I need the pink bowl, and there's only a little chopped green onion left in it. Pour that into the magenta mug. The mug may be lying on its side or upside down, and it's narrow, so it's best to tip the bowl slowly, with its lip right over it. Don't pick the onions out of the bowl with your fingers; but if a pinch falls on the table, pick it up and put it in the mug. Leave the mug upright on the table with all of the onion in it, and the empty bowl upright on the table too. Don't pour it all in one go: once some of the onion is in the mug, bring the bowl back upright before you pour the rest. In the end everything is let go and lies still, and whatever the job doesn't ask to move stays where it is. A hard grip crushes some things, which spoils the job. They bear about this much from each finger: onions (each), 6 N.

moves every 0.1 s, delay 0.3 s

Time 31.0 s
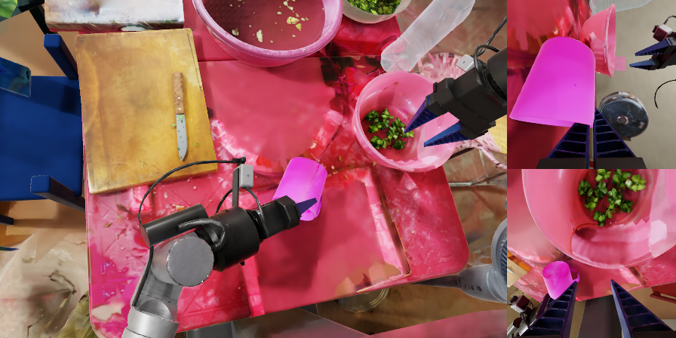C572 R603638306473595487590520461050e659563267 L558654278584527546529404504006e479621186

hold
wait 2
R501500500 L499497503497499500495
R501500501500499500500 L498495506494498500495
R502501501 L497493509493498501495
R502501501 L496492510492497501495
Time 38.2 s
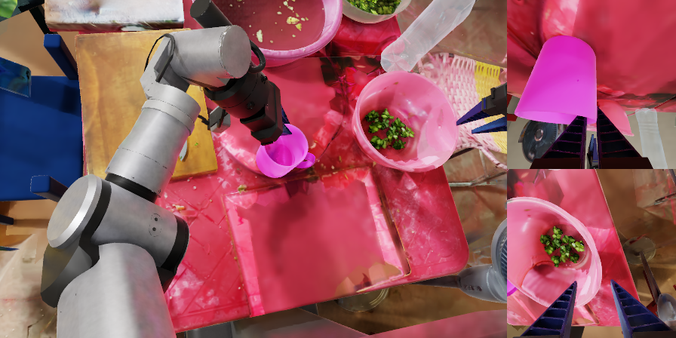C572 R643648319474596505595526481050e666562258 L547660314562578497496507600014e481600255

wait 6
L495494500
L491488500
L481476501
L475466501
L466463504504504504500
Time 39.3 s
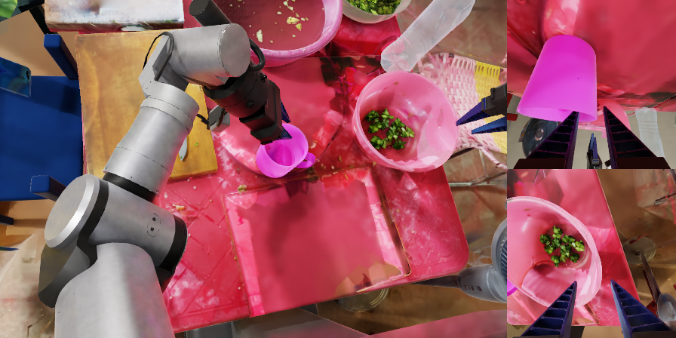C572 R642648319474596505595526481050e666562258 L547659314562578497496507600036e481600255

L462463505507507507500
L457464507510509508500
L455465507512511509500
L454465507512512511500
L455465507511512511500
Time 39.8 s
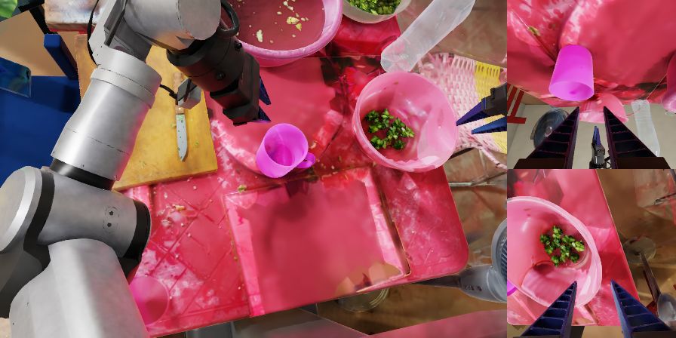C572 R642648319474596505595526481050e666562258 L532644316558582497501503600036e471593256

L454465507511511510500
L454465507511511510500e476465496
L454465507511511511500e477462495
L453467508512510511500
L474481503506506506500
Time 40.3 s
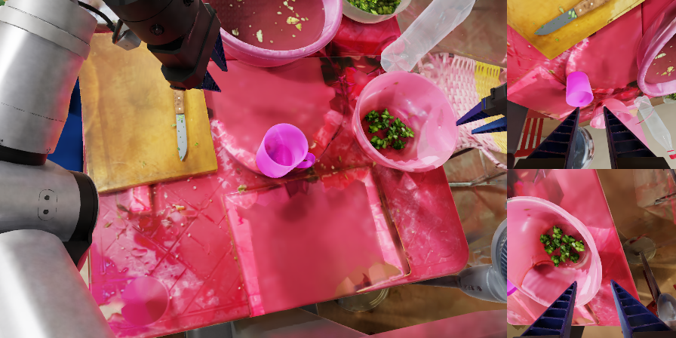C572 R642648319474596505595526481050e666562258 L506624320541591506526482595036e460579257

L493494500
hold
hold
hold
R500506500
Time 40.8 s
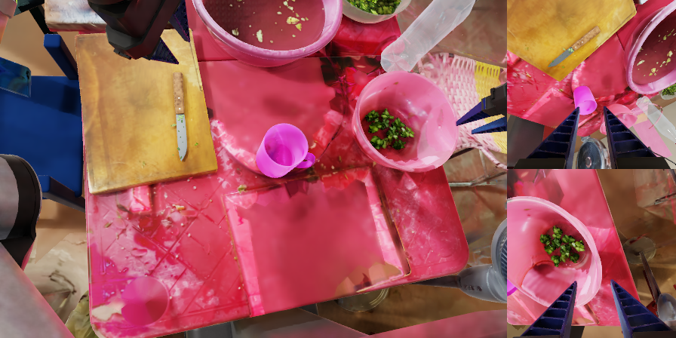C572 R642648319474596505595526481050e666562258 L492613323532594513539474589036e453568255

R500512499
R500515499
R501514499501501500500
R500513500
R500512499
R499511499
R501510499
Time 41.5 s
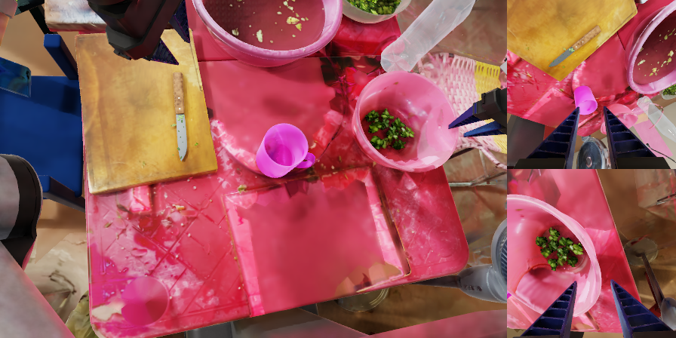C572 R642653319473596506594527481050e666565258 L492614323532594513539475589036e453568255

R501507499
R501506500
R500507501
R499507500
R499506501
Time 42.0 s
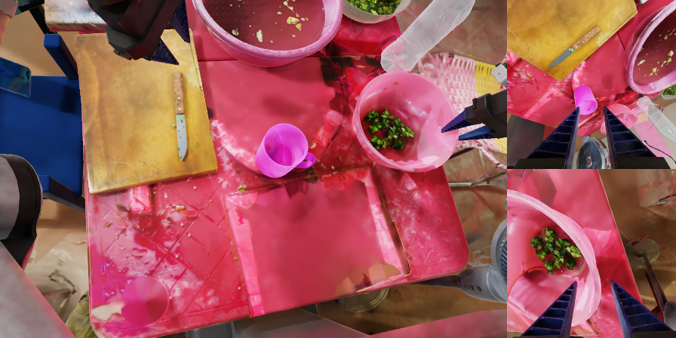C572 R641657319473596506594527481050e665567259 L492614323532594513539475589036e453568255

R500505501
R500505500
R500505501
R500505501
R500505500
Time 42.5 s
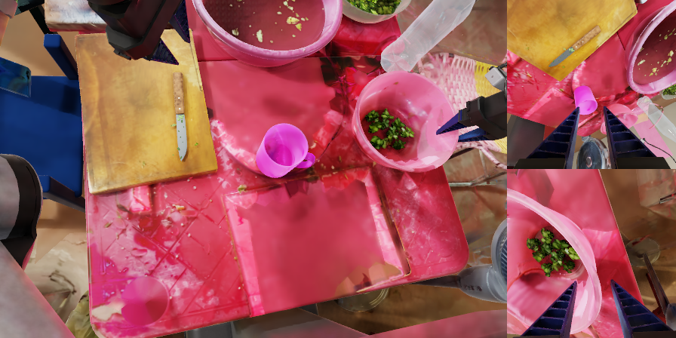C572 R640660319473596505594527481050e664569259 L492614323532594513539475589036e453568255

R500504501
R500505501
R500505500
R500504501
R500505501
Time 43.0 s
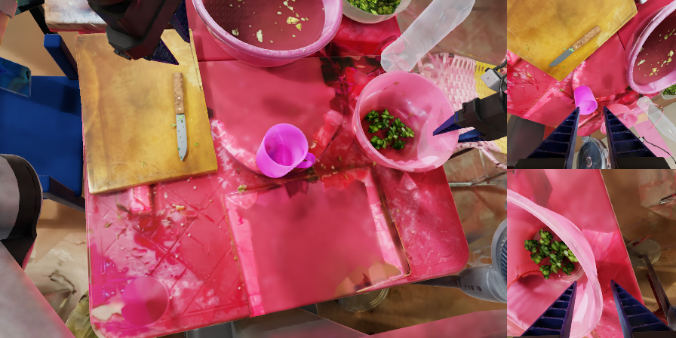C572 R640663319473596506594527481050e664570259 L492614323532594513539475589036e453568255

R500505501
R500502501
hold
R501500501500500500460
R501500501500500500460
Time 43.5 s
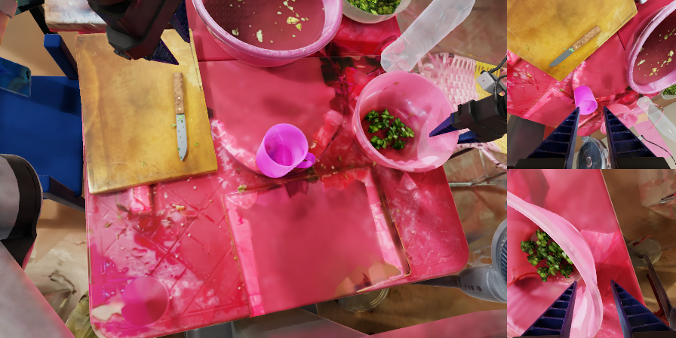C572 R639665319473596505594527481050e663572260 L492614323532594513539475589036e453568255

R501500500500500500464
R500500500500500500483
R500500500500500500491
R500500500500500500491
R500500500500500500491
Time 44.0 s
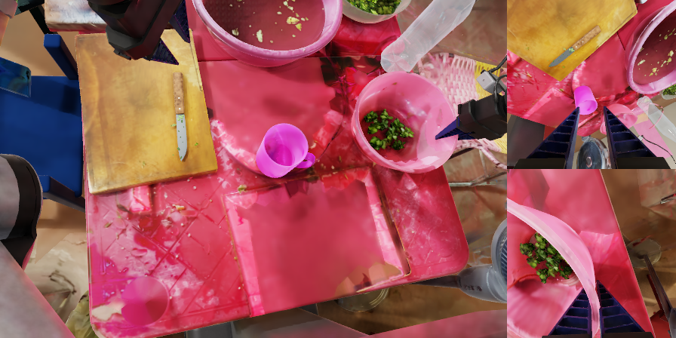C572 R640665319473596506594527481010e663572260 L492614323532594513539475589036e453568255

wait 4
R500490500
R500481500501500500491
R494463503505498500491
R486451503508496500491
R469454506512494500491
R456464507515493500491
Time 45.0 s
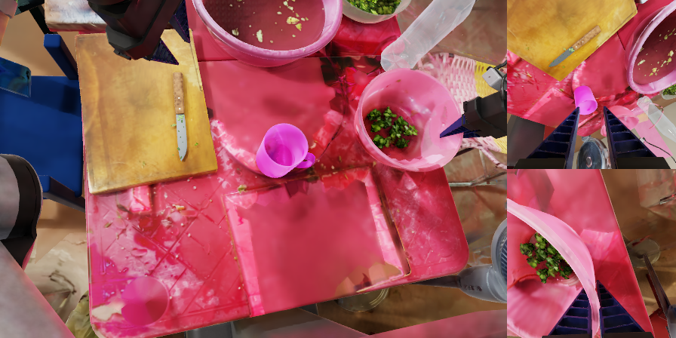C572 R640661319474596506594527481010e664569259 L492614323532594513539475589036e453568255

R465479503510493501491
R480490501505496501491
R488494503504499500491
R487493503504498500491
R486493504504498500491
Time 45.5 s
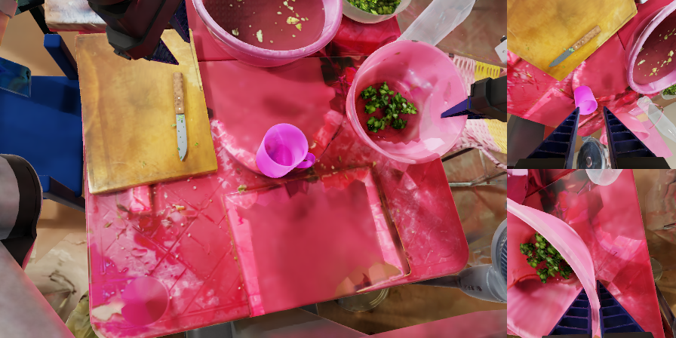C572 R625642322473594521595529495010e669556254 L492614323532594513539475589036e453568255

R486493504504498500491
R485493503504498500491
R485493503504498500491
R490495502
R490496502502499501491
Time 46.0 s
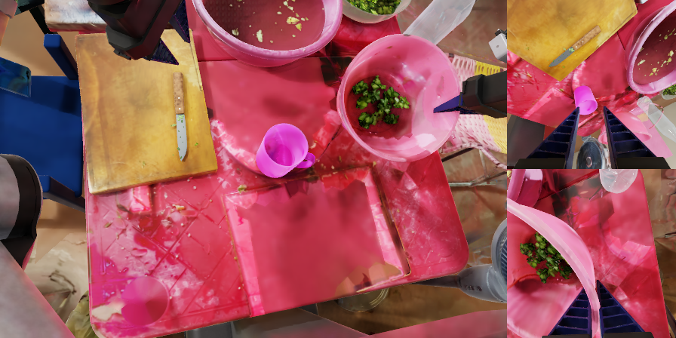C572 R619640323473593526596529499010e669555254 L492614323532594513539475589036e453568255

R488495503503499501491
R484493503504498501491
R485493503504498500491
R485493503504498500491
R485494503504498500491
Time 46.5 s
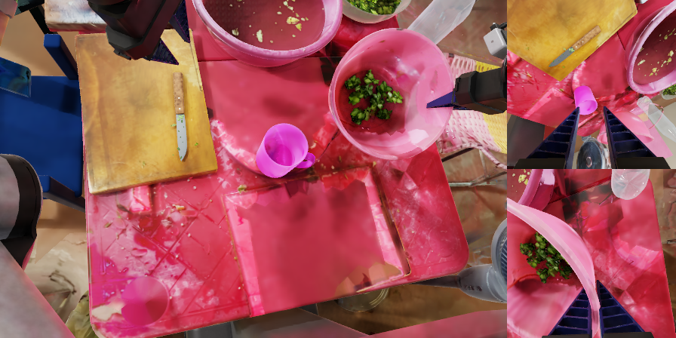C572 R613637325472591531596529503010e668555255 L492614323532594513539475589036e453568255

R484494503504498501491
R484494502504498501491
R490495502
R490495502502498500491
R488495503503498500491
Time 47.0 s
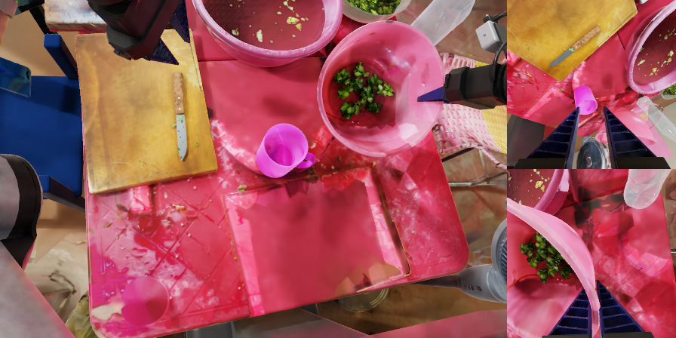C572 R607634326471589536596528507010e668556256 L492614323532594513539475589036e453568255

R484494502504498501491
R485494502504498501491
R485493502504498500491
R485493503504498500491
R484494502504498500491
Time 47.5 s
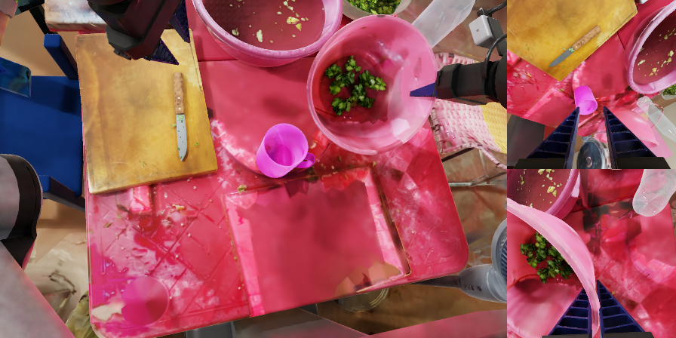C572 R601632327470587540596527512010e667557258 L492614323532594513539475589036e453568255

R485494502503498500491
R490496501
R491495502503499501491
R488494503504499500491
R484494502504498501491
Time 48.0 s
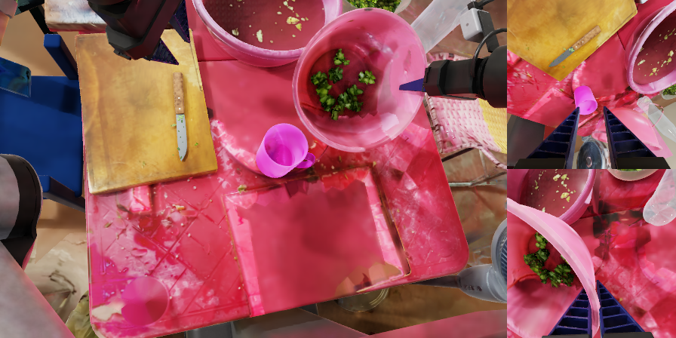C572 R594629329469584544595526516010e665559260 L492614323532594513539475589036e453568255

R485494502504497501491
R486494502504498500491
R485493502504498500491
R484493502504497500491
R485493503504498500491
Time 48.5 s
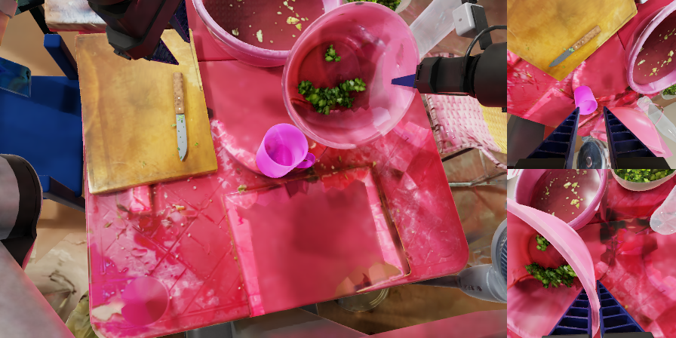C572 R588627330468581549595525520010e664561262 L492614323532594513539475589036e453568255

R490496501503499501491
R491496501503498501491
R488495502504498500491
R485493502505498500491
R485493502505497500491
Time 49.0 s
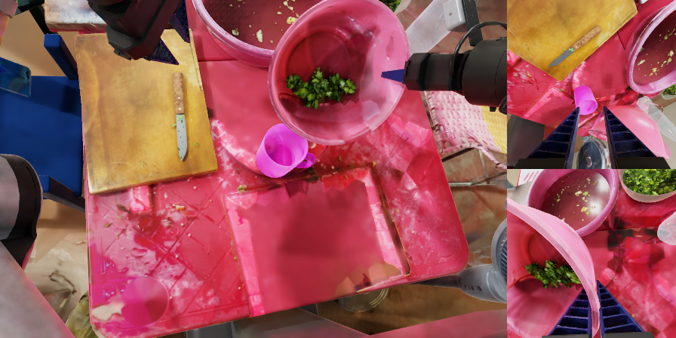C572 R582624331467578552594524524010e661563265 L492614323532594513539475589036e453568255

R486494502504497500491
R485494502504498501491
R485493502505498501491
R486494501505498500491
R487494502505498500491
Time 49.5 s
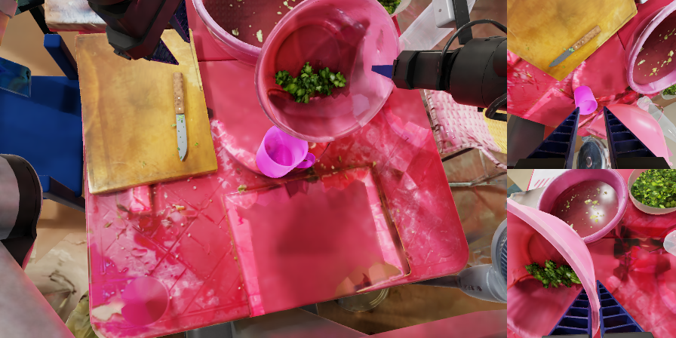C572 R575622333465574557593521530010e658566268 L492614323532594513539475589036e453568255

R486494502505497500491
R486494502506497500491
R486494501506497501491
R487494501505497501491
R488495501504498500491
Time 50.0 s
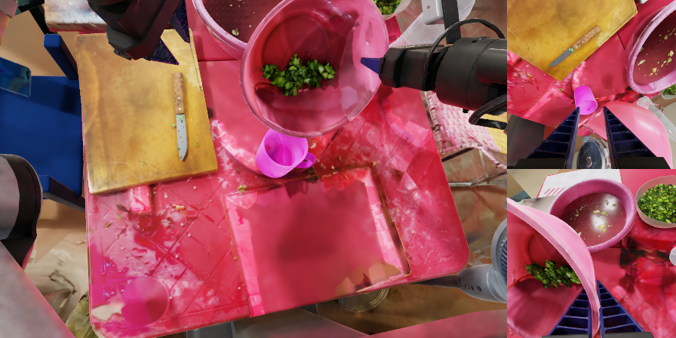C572 R569619334463568563592517535010e655569270 L492614323532594513539475589036e453568255

R489495501504498500491
R493496501503498500491
R493497501504498500491
R491497501506497501491
R491498499506497501491
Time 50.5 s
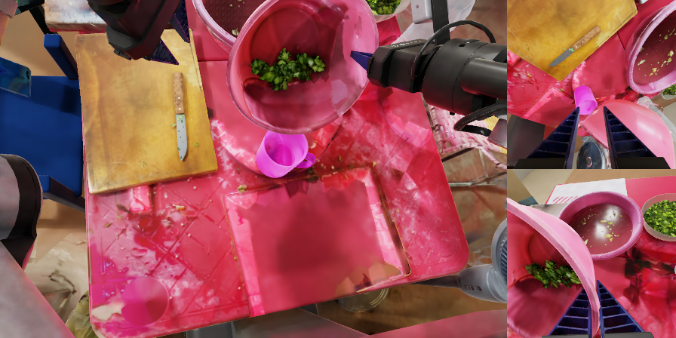C572 R563617335461563566590514540010e653572272 L492614323532594513539475589036e453568255

R493499500505497500491
R493499500505497500491
R494499500505498500491
R495500499503498501491
R497501499505497501491
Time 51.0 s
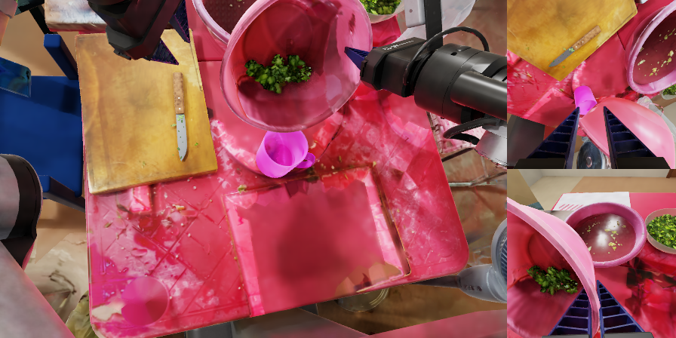C572 R560615336458556571589510545010e652574272 L492614323532594513539475589036e453568255

R500503500507496500491
R501506499507496500491
R500504499507497500491
R500504498507497500491
R499504499508496500491
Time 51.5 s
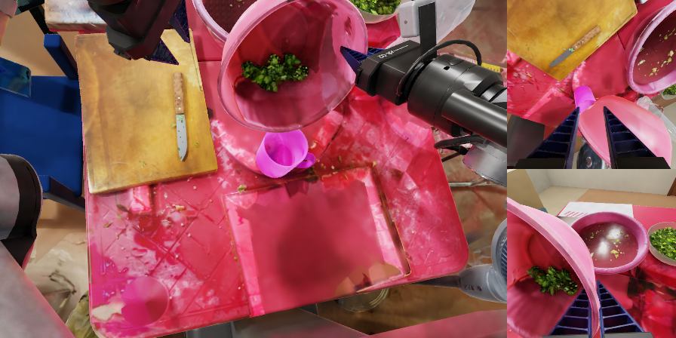C572 R558616336453549574586505551010e653577269 L492614323532594513539475589036e453568255

R499506498507496500491
R500506499507496500491
R500505500508496500491
R500506500508496500491
R500505499504498500491
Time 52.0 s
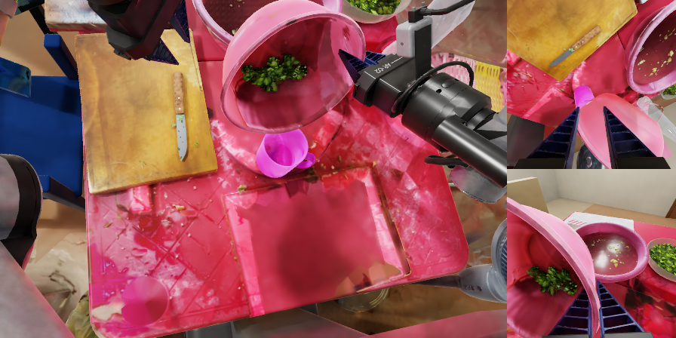C572 R558617336449538577582496557010e656581264 L492614323532594513539475589036e453568255

R501503499
hold
hold
hold
hold
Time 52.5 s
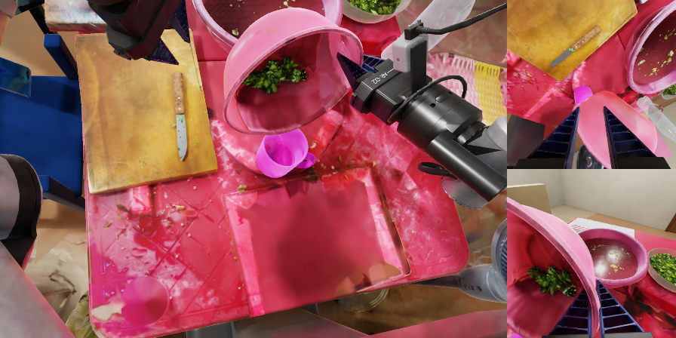C572 R558619336446531578580491560010e657585260 L492614323532594513539475589036e453568255

hold
hold
hold
hold
hold
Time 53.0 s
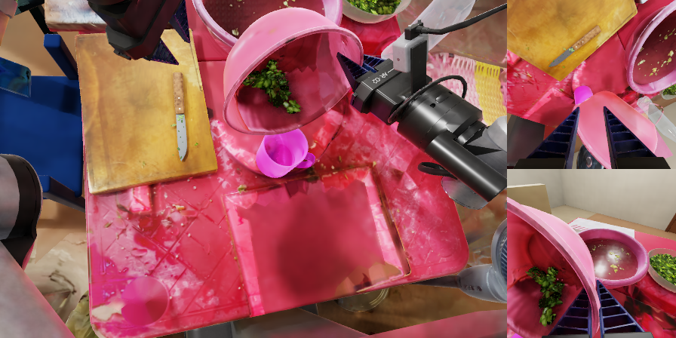C572 R558619336446531578580491560010e657585260 L492614323532594513539475589036e453568255

hold
hold
hold
hold
hold
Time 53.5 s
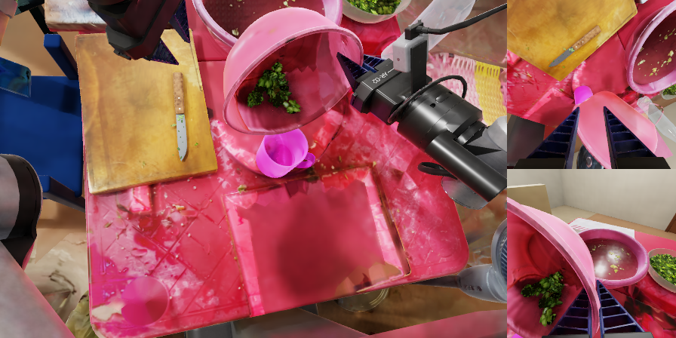C572 R558619336445531578580491560010e657585260 L492614323532594513539475589036e453568255

hold
hold
R501498499501500500491
R502497497503501500491
R505495493506501501491
R506493489507501501491
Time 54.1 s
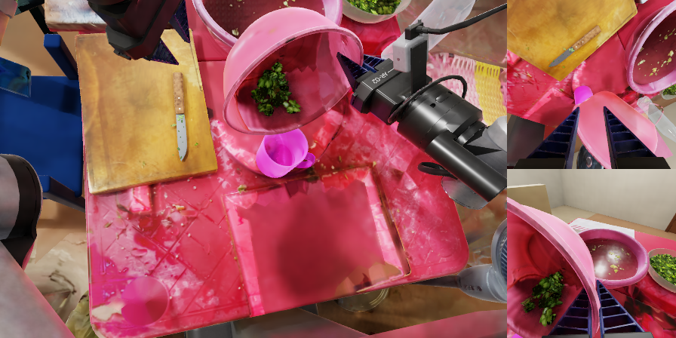C572 R558619336445531578580491559010e657585260 L492614323532594513539475589036e453568255

R505495489506501501491
R503497492504501502491
R503499494503501501491
R502498494504500501491
R502498494504500502491
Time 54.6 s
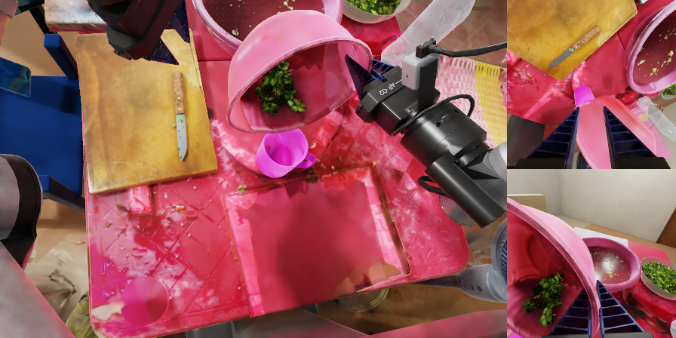C572 R560616333447522582581485557010e659588255 L492614323532594513539475589036e453568255

R501500495503500501491
R501500495503500501491
R501499495503499501491
R501501495503500501491
R501500497
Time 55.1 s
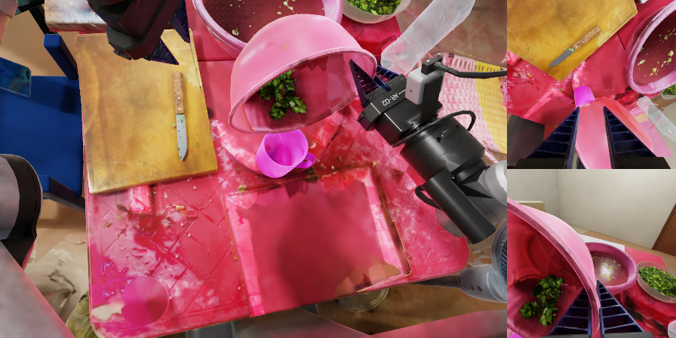C572 R562615330447515584582483555010e660592249 L492614323532594513539475589036e453568255

R501502497501500501491
R502500497503499501491
R502501496503500501491
R502501497
R501501497502500501491
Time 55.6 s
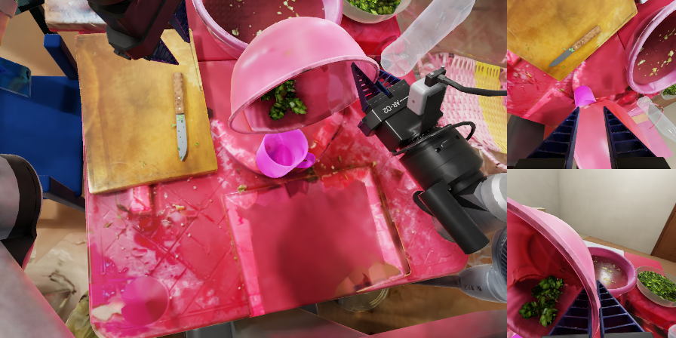C572 R562613328446508584582482554010e660595245 L492614323532594513539475589036e453568255

R501499497503500501491
R502502496502500501491
R502501497502500501491
R501502499
hold
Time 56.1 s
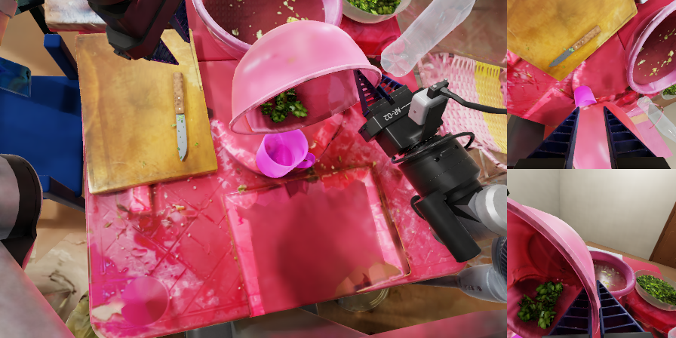C572 R562613326447504585583481553010e660597241 L492614323532594513539475589036e453568255

hold
hold
R500501499501500499491
R501501498502500499491
R501502497503500499491
R501502496503500499491
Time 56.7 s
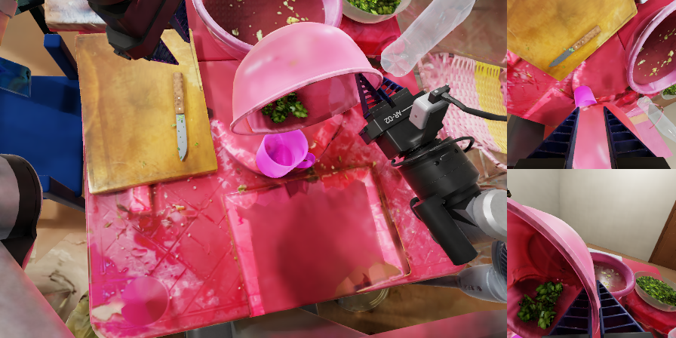C572 R563613325447502585583481553010e660598239 L492614323532594513539475589036e453568255

R502502495503500499491
R501502497
R501502499
hold
hold
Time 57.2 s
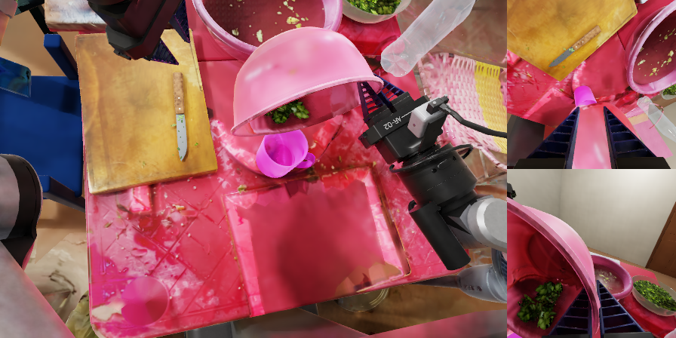C572 R563613324447498585582476551010e659599236 L492614323532594513539475589036e453568255

hold
hold
R499499499
R498499498502500500491
R498498497503501499491
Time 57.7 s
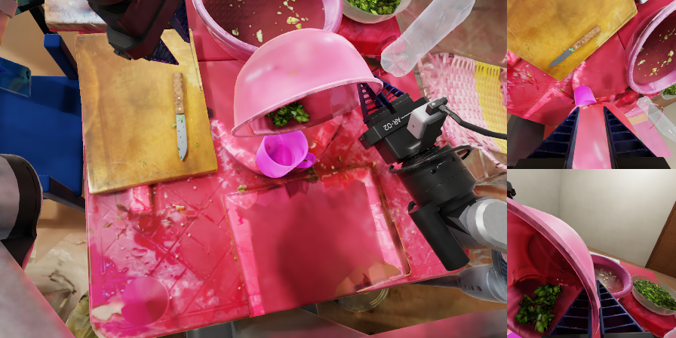C572 R563613324447498585582476551010e659599236 L492614323532594513539475589036e453568255

R498500497
R498499497502500499491
R498498497
R499501498
hold
hold
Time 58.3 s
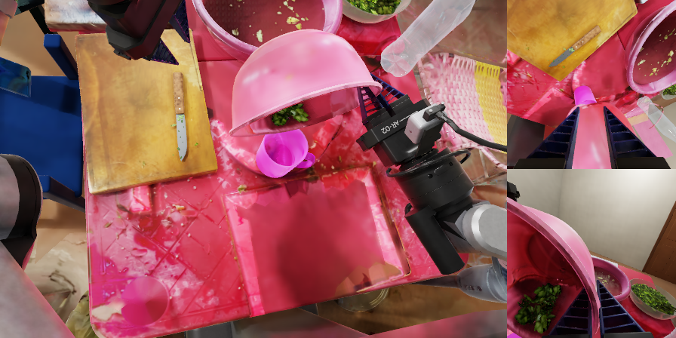C572 R562612322447495585582472550010e658601235 L492614323532594513539475589036e453568255

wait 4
R501501501500500502491
R502502501499500503491
R504506503498500505491
R505507504497499508491
R506507503497499506491
R506506503498500504491
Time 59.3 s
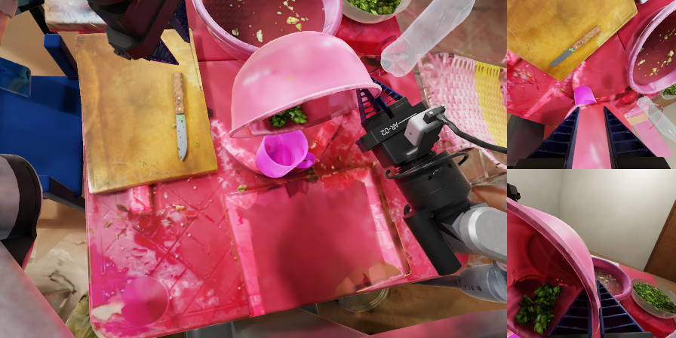C572 R563613322447494585583476550010e658601233 L492614323532594513539475589036e453568255

R505506503499500504491
R504506504498499505491
R504506503498499504491
R503503502
R503504502499500502491
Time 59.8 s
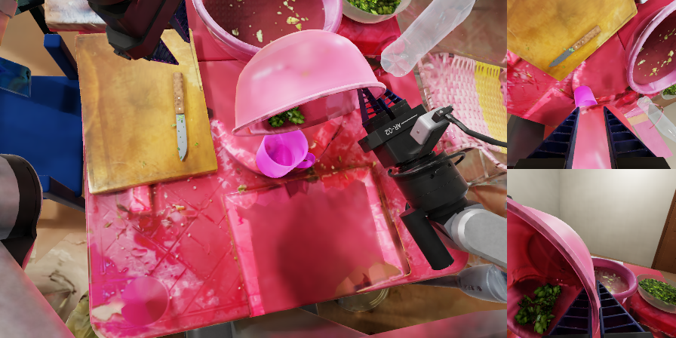C572 R565615323447491584584486552010e658602231 L492614323532594513539475589036e453568255

R503503502499500504491
R503505503499500503491
R503504503498499503491
R503504502498499503491
R503503502500500502491
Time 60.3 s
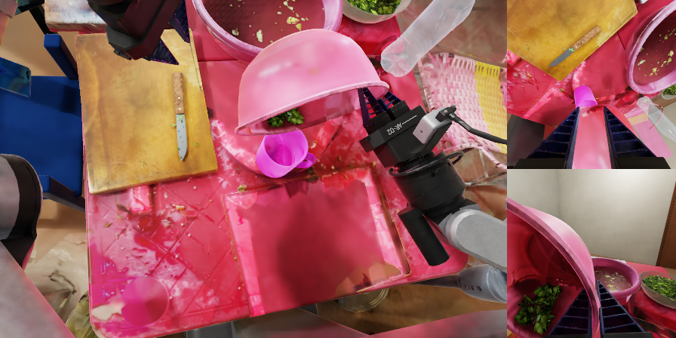C572 R566617324446489584584494553010e658602230 L492614323532594513539475589036e453568255

R503503502499500503491
R503504503498500504491
R503503503499499503491
R503503502499499503491
R503503502499500503491
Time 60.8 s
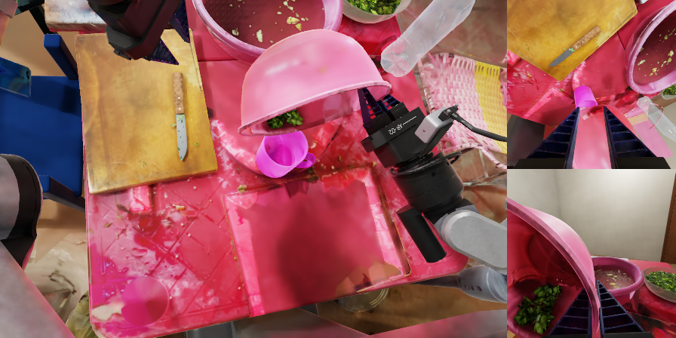C572 R567619324446488583584500554010e658602230 L492614323532594513539475589036e453568255

R502504503499500503491
R501502502
hold
hold
hold
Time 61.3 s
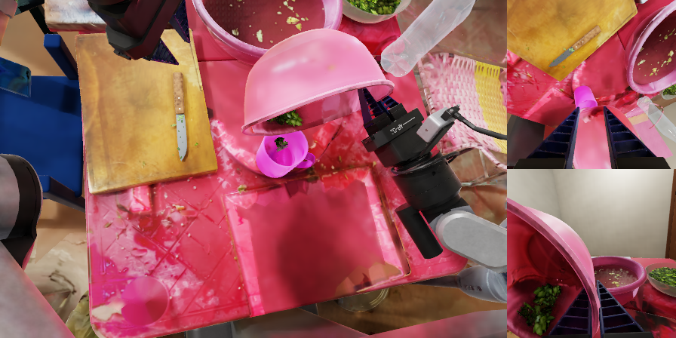C572 R568621325446487583583507555010e658602231 L492614323532594513539475589036e453568255

hold
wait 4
R501501500500500501491
R500502500500499503491
R500503499500499504491
R500503499501499505491
